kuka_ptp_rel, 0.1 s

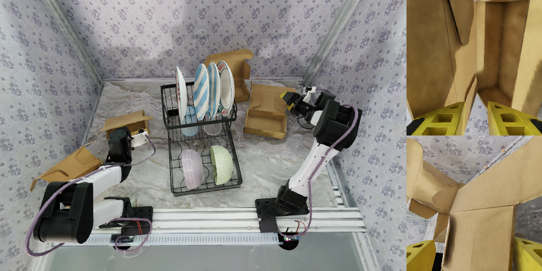R joints -31 121 64 26 -62 32, 479 -416 91, 79 55 -25, 10 -53 -84, 61. L joints -7 69 15 31 -19 82, 334 325 111, 89 24 -39, -38 -9 -92, 15. Camera -141 9 852, 50 -3 -86, -6 -100 -1

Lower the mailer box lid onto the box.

R: GRIP(59.9)
L: PTP_REL {A1 -0.13, A2 -0.04, A3 0.05, A4 0.10, A5 -0.30, A6 -0.17}
L: GRIP(14.2)
